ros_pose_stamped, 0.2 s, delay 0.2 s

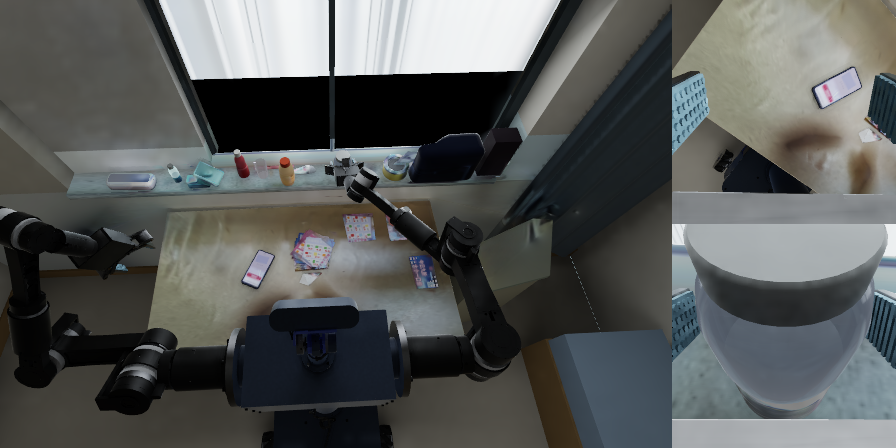R 812 -108 243, 84 7 -54, 8 -100 0, 83. L 301 485 499, 32 -1 -95, 61 -76 21, 84. Camera -133 -28 1413, 49 -3 -87, -5 -100 1
right_pose: {position: {x: 0.8119, y: -0.1082, z: 0.2430}, orientation: {x: -0.876, y: -0.036, z: -0.480, w: 0.018}}
right_gripper: {position: 0.0832}
left_pose: {position: {x: 0.3008, y: 0.4853, z: 0.4990}, orientation: {x: 0.927, y: 0.339, z: 0.148, w: 0.061}}
left_gripper: {position: 0.0844}

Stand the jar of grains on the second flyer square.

right_pose: {position: {x: 0.8118, y: -0.1082, z: 0.2431}, orientation: {x: -0.876, y: -0.036, z: -0.480, w: 0.018}}
right_gripper: {position: 0.0639}
left_pose: {position: {x: 0.2997, y: 0.4853, z: 0.4970}, orientation: {x: 0.927, y: 0.339, z: 0.147, w: 0.061}}
